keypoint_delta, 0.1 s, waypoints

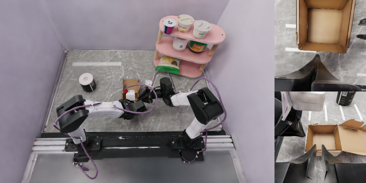R 32 836 442, -98 20 -1, -1 1 100, 16. L -32 886 381, -6 77 63, 100 2 6, 0. Camera 949, 2 86 51, 100 -3 0

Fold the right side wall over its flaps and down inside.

R498502502499503511501502502 L499499501502502498502502498
